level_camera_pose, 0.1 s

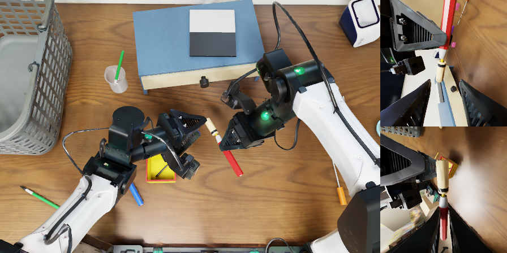R 80 705 205, -64 71 -29, 61 70 36, 14. L 18 712 251, 85 33 41, -23 93 -29, 51. Camera 898, 0 94 33, 100 0 0
R520676301436571471561570536014 L504678313585533541477593471051

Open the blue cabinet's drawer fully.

R524677302439575474566566536000 L505679319578543546495577437052
